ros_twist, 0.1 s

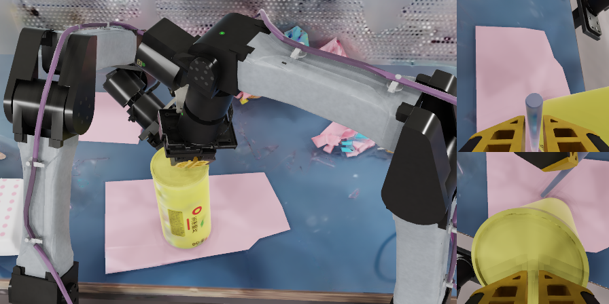R 198 80 198, 12 26 -96, 27 -94 -22, 3. L 302 88 93, -41 -71 -57, -82 2 57, 9. Camera -287 -2 779, 65 2 -76, 4 -100 0

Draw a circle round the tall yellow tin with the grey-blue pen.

right_twist: {linear: {x: 0.000, y: 0.000, z: 0.000}, angular: {x: 0.00, y: 0.00, z: 0.00}}
right_gripper: {position: 0.004}
left_twist: {linear: {x: 0.002, y: 0.031, z: 0.072}, angular: {x: -0.15, y: -0.12, z: 0.15}}
left_gripper: {position: 0.000}
